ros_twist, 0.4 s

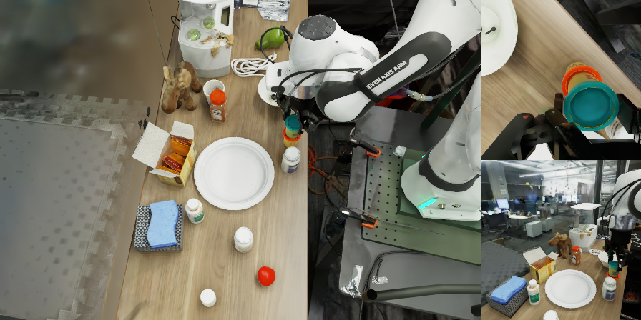R 394 -31 105, 0 0 -100, -82 58 0, 51. Camera 387 543 1000, 12 -43 -89, -97 -26 0

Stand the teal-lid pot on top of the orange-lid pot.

twist: {linear: {x: 0.002, y: 0.001, z: -0.002}, angular: {x: 0.00, y: -0.01, z: 0.00}}
gripper: {position: 0.083}
